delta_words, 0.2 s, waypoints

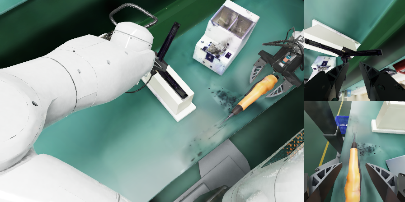R 346 794 382, -44 82 -37, -66 -2 75, 61. L -29 667 410, 7 87 50, -93 -13 34, 38. Camera 860, 0 92 39, 100 0 0

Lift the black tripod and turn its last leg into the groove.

R up 15 tipaway 0 open 1 L left 1 down 1 near 1 tipaway 0 open 1
